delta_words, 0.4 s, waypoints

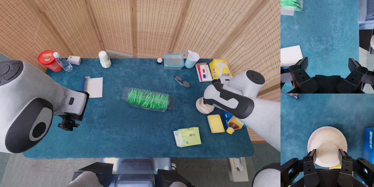R 437 739 238, 0 100 2, 100 0 0, 46. L -249 528 117, 0 100 -1, -12 -1 -99, 85. Camera 829, 1 93 37, 100 -1 0

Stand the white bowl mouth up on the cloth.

R left 2 up 30 near 7 tipnear 1 close 40
